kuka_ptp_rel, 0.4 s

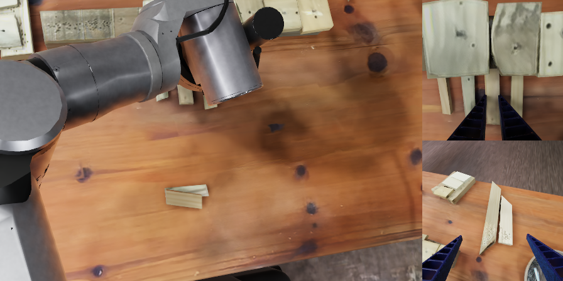R joints -22 -39 -9 -104 -46 68 -97, 533 -321 189, 76 21 -61, 27 -96 1, 103. L joints -81 30 -89 -79 68 64 15, 408 32 15, 21 -1 -98, -3 -100 0, 20. Camera 186 162 844, 12 -18 -98, -15 -97 16

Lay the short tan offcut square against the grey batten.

L: PTP_REL {A1 -0.13, A2 -0.05, A3 0.07, A4 -0.10, A5 0.02, A6 0.26, A7 -0.10}
L: GRIP(33.7)
